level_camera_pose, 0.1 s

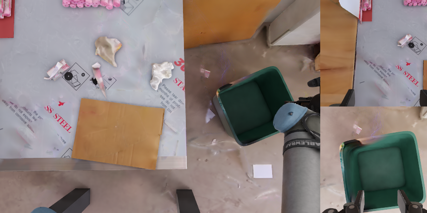R 451 780 68, -9 98 17, 97 5 26, 50. L -582 444 -72, -1 88 47, 100 0 2, 88. Camera 1320, -3 100 7, 100 3 0
R613695267491598517597505526050 L354611232499588547600500502088

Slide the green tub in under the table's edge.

R625709273490599511595507529050
